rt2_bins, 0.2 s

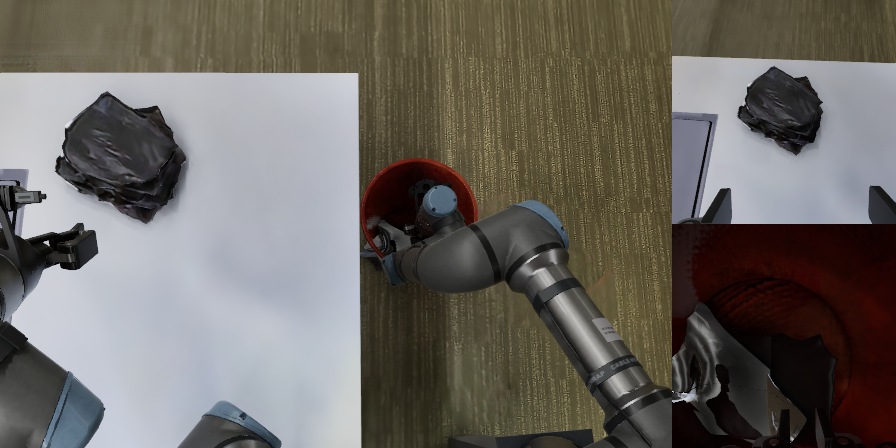R 594 -241 -645, 0 0 -100, 9 -100 0, 20. L 378 366 435, 51 1 -86, -2 -100 -2, 88. Camera 150 40 1248, 25 -2 -97, -8 -100 0

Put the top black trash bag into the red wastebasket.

0 128 129 132 128 128 128 116 128 128 128 128 128 128 0
